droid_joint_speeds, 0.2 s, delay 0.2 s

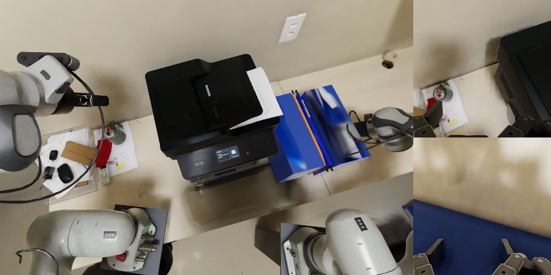R joints 110 -72 -141 -98 -10 138 25, 533 -536 61, 11 60 -79, -87 -32 -37, 80. L joints 5 -62 6 -160 0 126 8, 354 395 587, 48 -3 -88, -1 -100 3, 88. Camera 71 2 1114, 34 9 -93, 10 -99 -5

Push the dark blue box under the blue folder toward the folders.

[0.00, 0.02, 0.01, -0.08, -0.01, 0.06, 0.02, 0.10, 0.00, 0.00, 0.00, 0.00, 0.00, 0.00, 0.00, 0.00]
